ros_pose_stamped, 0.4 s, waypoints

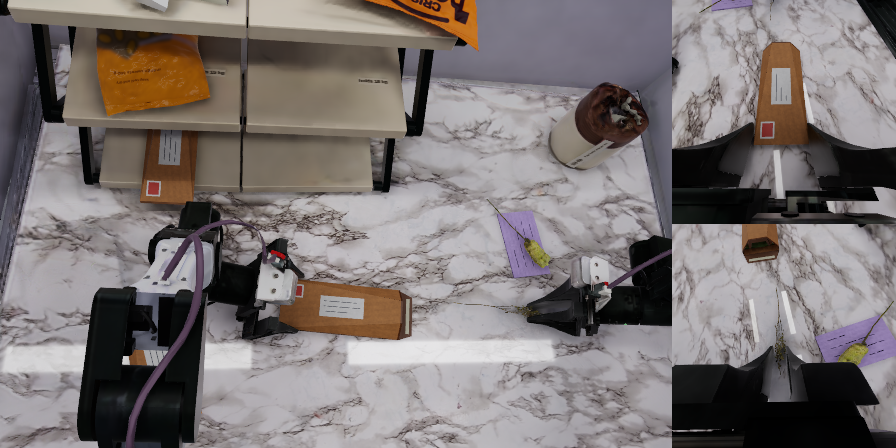R 316 -246 31, 13 87 -48, 98 -18 -5, 18. L 330 143 18, -11 -94 -32, -99 11 0, 80. Camera 144 210 858, 35 -15 -92, -3 -99 15
right_pose: {position: {x: 0.3163, y: -0.2465, z: 0.0311}, orientation: {x: -0.668, y: -0.543, z: -0.377, w: 0.342}}
right_gripper: {position: 0.0180}
left_pose: {position: {x: 0.3305, y: 0.1427, z: 0.0180}, orientation: {x: 0.542, y: -0.607, z: 0.387, w: 0.434}}
left_gripper: {position: 0.0796}

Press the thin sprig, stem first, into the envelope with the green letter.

right_pose: {position: {x: 0.3060, y: -0.2121, z: 0.0433}, orientation: {x: -0.638, y: -0.579, z: -0.379, w: 0.339}}
right_gripper: {position: 0.0168}
left_pose: {position: {x: 0.3319, y: 0.1444, z: 0.0184}, orientation: {x: 0.547, y: -0.615, z: 0.378, w: 0.423}}
left_gripper: {position: 0.0667}
